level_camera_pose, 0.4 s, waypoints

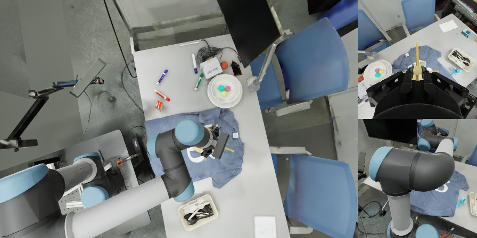R 155 728 -60, 45 87 -20, -39 -1 -92, 22. Camera 1084, 0 100 7, 100 0 0
R539682235545587480461499408022

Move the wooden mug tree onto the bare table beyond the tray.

R553673205546587481461500408000
